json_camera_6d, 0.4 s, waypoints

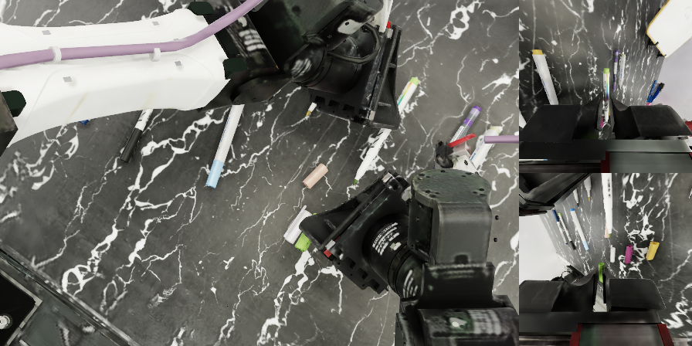R 63 52 692, -34 -39 85, 64 57 52, 10. L 138 -65 722, 73 7 68, 64 28 -72, 10. Camera 760, -2 -19 -98
{"right": {"position": [0.063, 0.052, 0.692], "rotation": [0.691, -0.722, -0.049, 0.636, 0.573, 0.517], "gripper": 0.010}, "left": {"position": [0.138, -0.065, 0.722], "rotation": [0.238, -0.958, -0.159, 0.638, 0.278, -0.718], "gripper": 0.010}}

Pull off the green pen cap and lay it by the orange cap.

{"right": {"position": [0.114, 0.066, 0.683], "rotation": [0.638, -0.761, -0.116, 0.760, 0.598, 0.257], "gripper": 0.000}, "left": {"position": [0.133, -0.109, 0.725], "rotation": [0.340, -0.902, -0.266, 0.765, 0.430, -0.480], "gripper": 0.000}}
